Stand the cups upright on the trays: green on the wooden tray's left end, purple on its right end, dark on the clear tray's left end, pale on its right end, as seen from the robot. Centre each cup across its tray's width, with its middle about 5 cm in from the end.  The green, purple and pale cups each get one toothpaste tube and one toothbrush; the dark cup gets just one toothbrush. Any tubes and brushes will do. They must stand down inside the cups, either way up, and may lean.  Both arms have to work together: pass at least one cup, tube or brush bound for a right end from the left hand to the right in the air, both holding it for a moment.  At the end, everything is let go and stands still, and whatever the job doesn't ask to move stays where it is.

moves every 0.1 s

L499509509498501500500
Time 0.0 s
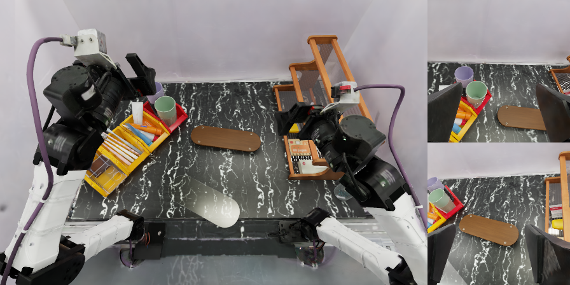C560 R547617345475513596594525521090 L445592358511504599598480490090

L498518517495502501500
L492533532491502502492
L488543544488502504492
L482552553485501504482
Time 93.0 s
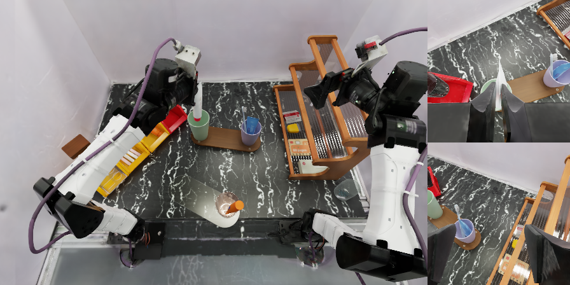C560 R567610365456518588590501545090 L480626375540535585590504456002

L511490508513505498498
L506483507511503497498
L505476506512502496498
L504470506512501495498
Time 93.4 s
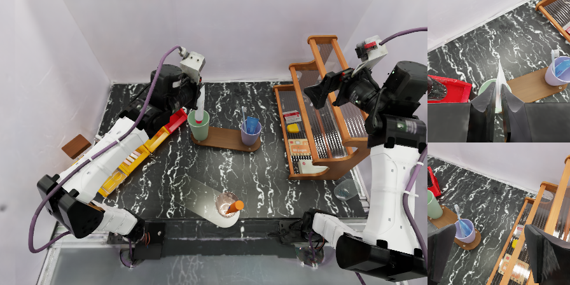C560 R567610365456518588590501545090 L481630376541536584588506454002

L503470506512501495498
L503472505511501496498
L502473504511501496498
L502474504510500496498
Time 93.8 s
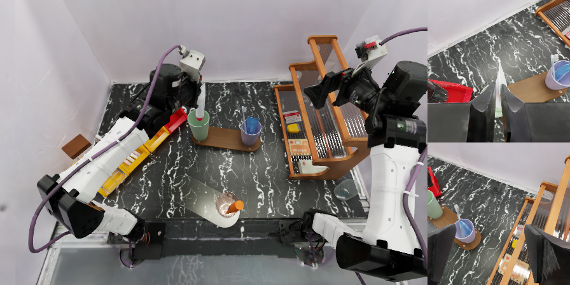C560 R567610365456518588590501545090 L482628377542532585588507454002

L501477502508500496498
L500482501506500497498
L500486499504500498498
L499490498503500499498
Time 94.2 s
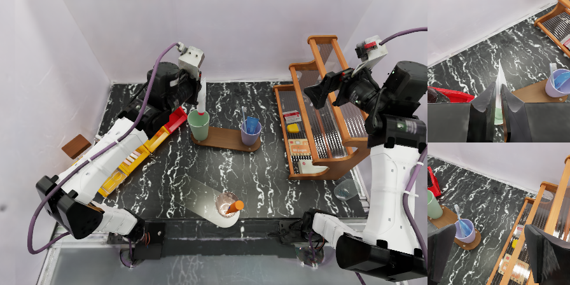C560 R567610365456518588590501545090 L482624378543526586588508454002

L500494498
L500498499
hold
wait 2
L499505501502500499498
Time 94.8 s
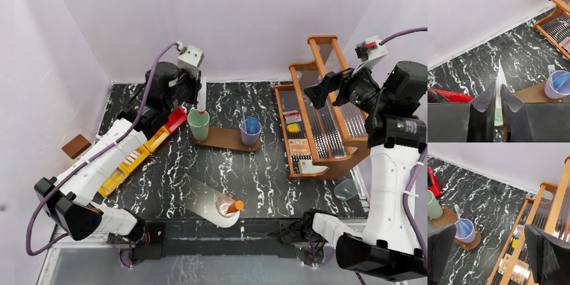C560 R567610365456518588590501545090 L482623377544525587588508453002

L498509501505499497498
L496524499506499497498
L494536497507499497498
L495546499506499498498
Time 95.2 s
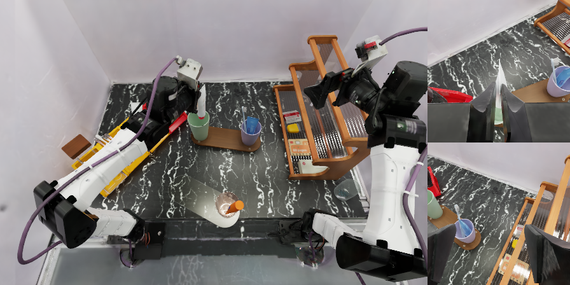C560 R567610365456518588590501545090 L481633375544522587588508453002

L497549501505499498498
L499550504504499498498
L500552505503499498498
L500546504503499498498
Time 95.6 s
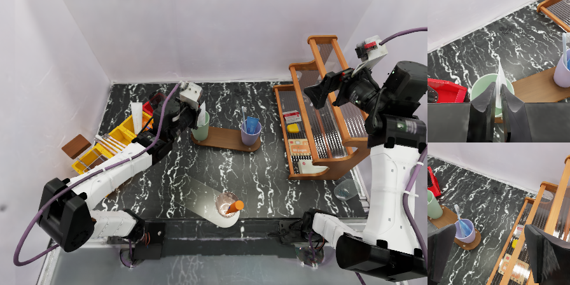C560 R567610365456518588590501545090 L480651374544522587588509453002

L500543504
L500536504501499499498
L500530503
L500519503
